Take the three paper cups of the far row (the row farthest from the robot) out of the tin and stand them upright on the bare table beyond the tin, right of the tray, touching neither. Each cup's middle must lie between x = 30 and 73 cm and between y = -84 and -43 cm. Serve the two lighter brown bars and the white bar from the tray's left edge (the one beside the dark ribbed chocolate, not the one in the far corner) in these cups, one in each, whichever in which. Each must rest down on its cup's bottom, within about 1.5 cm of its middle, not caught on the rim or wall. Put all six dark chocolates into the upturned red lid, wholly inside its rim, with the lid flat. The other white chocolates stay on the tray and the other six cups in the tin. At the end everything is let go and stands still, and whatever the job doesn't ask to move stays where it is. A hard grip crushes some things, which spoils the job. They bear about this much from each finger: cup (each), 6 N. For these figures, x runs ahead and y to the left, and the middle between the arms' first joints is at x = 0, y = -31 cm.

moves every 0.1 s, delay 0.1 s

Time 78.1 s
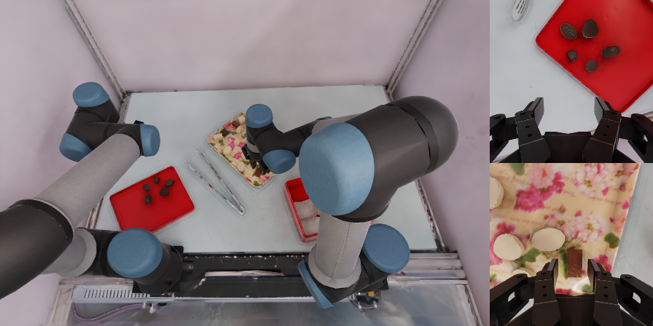C560 R501734380500600500578500438035 L397707379500600500466499406059

R501505498
R501503498500500500464
R501502498500500500464
R500501499500500500464
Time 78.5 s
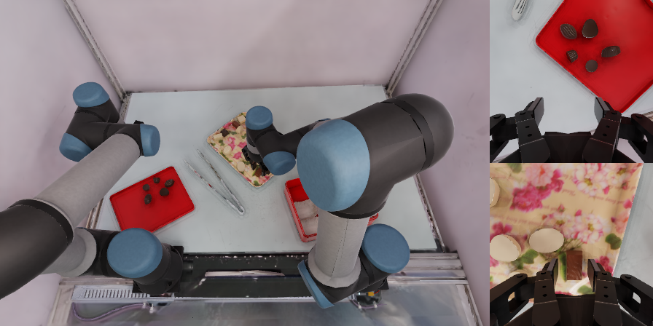C560 R501735380500600500578500438034 L397707379500600500466499406059

R500500499500500500466
R500499500500500500480
R500499500500500500481
R500499500500500500481
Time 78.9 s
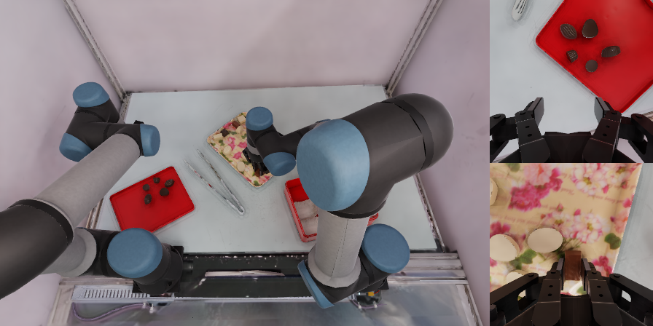C560 R502735380500600499578500438019 L397707379500600500466499406059

R500489500500500500481
R500478500
R509465502500501500490
R517455505501503500490
R542461511501508500490
R565470516501513500490
